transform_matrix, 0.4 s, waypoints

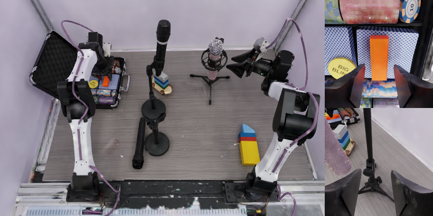R 488 -260 204, 53 85 -1, 85 -53 -1, 47. L 531 313 60, 34 0 -94, -7 -100 -2, 46. Camera -159 12 964, 49 2 -87, 0 -100 -3
right matrix: 0.013 0.847 0.531 0.488 -0.001 -0.531 0.847 -0.260 1.000 -0.011 -0.006 0.204; gripper: 0.047
left matrix: 0.937 -0.073 0.342 0.531 -0.076 -0.997 -0.003 0.313 0.341 -0.024 -0.940 0.060; gripper: 0.046

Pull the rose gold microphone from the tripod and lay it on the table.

right matrix: 0.010 0.847 0.531 0.489 -0.001 -0.531 0.847 -0.261 1.000 -0.010 -0.005 0.204; gripper: 0.046
left matrix: 0.945 -0.069 0.320 0.513 -0.066 -0.998 -0.020 0.303 0.321 -0.002 -0.947 0.117
